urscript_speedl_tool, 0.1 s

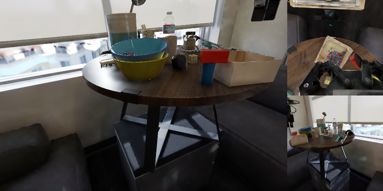R 268 6 356, 1 100 -3, -81 -1 -59, 64. Camera 162, -2 47 88, 100 5 0

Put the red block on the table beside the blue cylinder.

speedl(in_tool([-0.064, 0.070, -0.001, 0.02, -0.01, -0.64]), a=5)
rq_move(71)
